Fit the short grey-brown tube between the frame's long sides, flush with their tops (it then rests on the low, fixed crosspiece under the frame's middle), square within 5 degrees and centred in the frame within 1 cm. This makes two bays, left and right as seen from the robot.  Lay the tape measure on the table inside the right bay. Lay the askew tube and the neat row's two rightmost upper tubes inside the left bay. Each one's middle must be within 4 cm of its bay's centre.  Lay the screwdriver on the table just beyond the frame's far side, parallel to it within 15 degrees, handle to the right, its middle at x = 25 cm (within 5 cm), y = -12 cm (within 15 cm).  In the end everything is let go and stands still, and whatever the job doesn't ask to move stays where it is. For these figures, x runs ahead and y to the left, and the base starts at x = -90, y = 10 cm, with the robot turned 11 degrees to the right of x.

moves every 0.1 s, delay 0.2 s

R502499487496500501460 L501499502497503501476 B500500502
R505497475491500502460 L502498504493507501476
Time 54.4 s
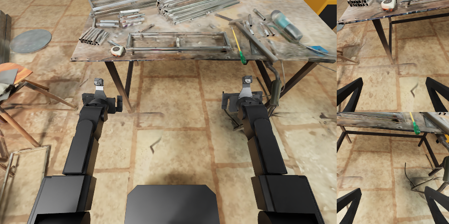C560 R575631348510555583599486497100e579607229 L436634347491555583599515501099e431606231

R509490466491501502460 L501493508492509502488
R514489464490501501473 L499488511493510504500
R513488467492500500489 L502490510493510502500
R512487468492500500500 L503493508492510502500
R511489464490501501500 L502494509491510503500
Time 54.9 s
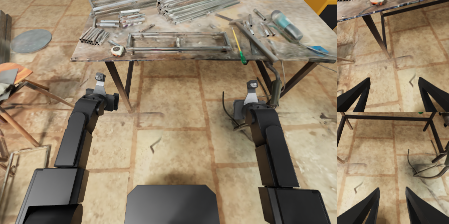C560 R575631336507568573600491499040e580607223 L437633348499564577598515488075e426604235

R511488466491501501500 L501495509492509503500
R511488467491500501500 L500497508491509503500
R512489466491500501500 L500499506490510503500
R512489467491501501500 L499497507491509503500
R511490465490501501500 L498497507491508503500
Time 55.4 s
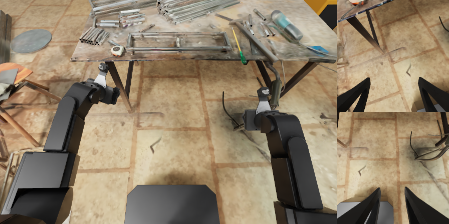C560 R578628317503582557600496501037e585605213 L440629352512575565593514467075e419599245

R510489466491500501500 L500498507491509503500
R511490468492500500500 L499499507491508503500
R509493480495501499500 L497500505494505502500
R507494485496501500500e521489493 L497500504493505502500
R506495484495500500500e525487493 L498502502491507503500
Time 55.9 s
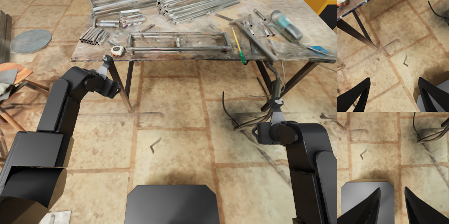C560 R582625301500591541600499501037e590602204 L442625355518583552587512451075e415594255

R506496482495498498500 L498498506493507503500
R500497485496499500500 L497498506494505502500
R499497491e517490497 L496503502496502502500
R500498496e521489500 L497503502494504502500
R500499498499497498500 L498501502492507502500
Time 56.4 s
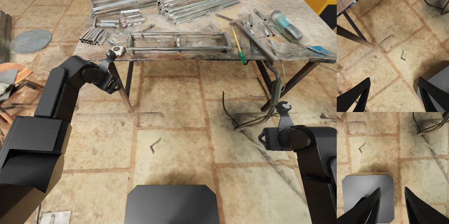C560 R584624294499594535600501499037e596598201 L443624357522588542581508441075e414589263

R498500498 L497496507492507503500
R497500498 L495497506493505503500
R497500499e518490502 L496500504493506502500
R498500499e522488503 L497502502492507502500e492480520
R502500498500497498500 L495501503494504502500e491482515
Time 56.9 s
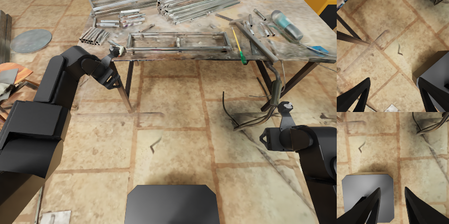C560 R584623294499594535600501499037e601595201 L445622359524592530573503431076e414584270

L491502501496501504500
R498501499 L493505498497499502500
R500500500 L496505498
Re508496503 L497504498
L497504498
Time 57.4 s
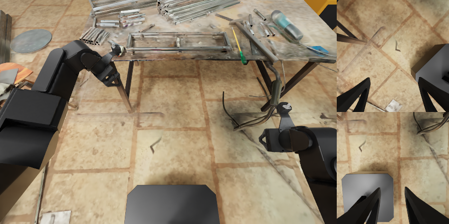C560 R584623294500594534600500501037e606593202 L444622360524594524569500428076e412580275

L497502499
L497501499
hold
hold
hold
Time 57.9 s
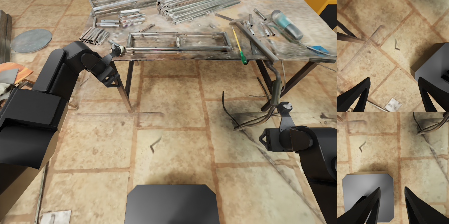C560 R584623294499594535600500501037e607592202 L444622359524595522569500428076e412579275

B505499500
B510498500
B515498500
B519497500
B520496500
